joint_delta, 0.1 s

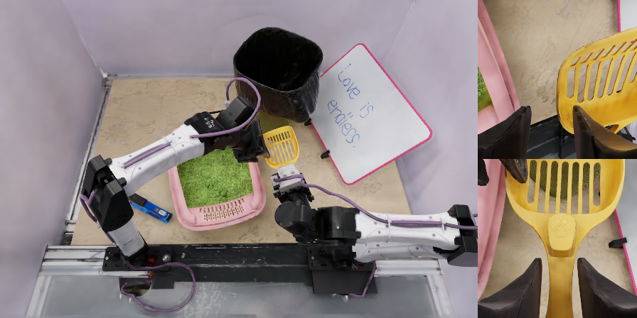R joints 83 48 33 -21 69 13, 181 -139 208, 96 15 -22, 22 -91 35, 26. L joints -51 98 89 -43 2 -60, 254 -62 208, 35 -50 -79, 4 -84 54, 37. Camera -163 1 946, 48 0 -88, 0 -100 0

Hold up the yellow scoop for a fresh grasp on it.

R500500500500500500483 L497509498528485496499
